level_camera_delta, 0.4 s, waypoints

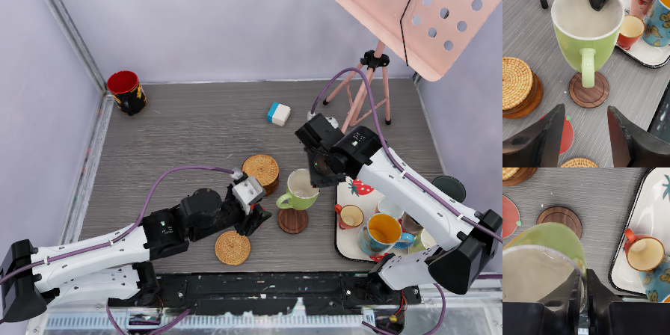R 148 754 395, -5 90 43, 99 0 10, 6. L 10 742 326, 82 31 49, 51 0 -86, 42. Camera 951, -2 86 50, 100 2 0

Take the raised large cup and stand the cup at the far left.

R500500500500500500494 L537527521504494490501
